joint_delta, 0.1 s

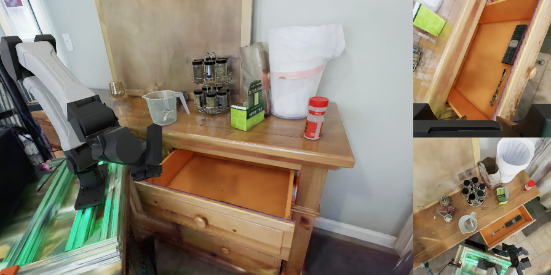R joints -53 69 30 -34 -49 -18, 198 -66 -9, 72 30 -63, -20 -77 -60, 50. Camera 207 -587 340, 25 85 -47, 95 -32 -7

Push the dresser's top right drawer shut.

R462627545503504444499
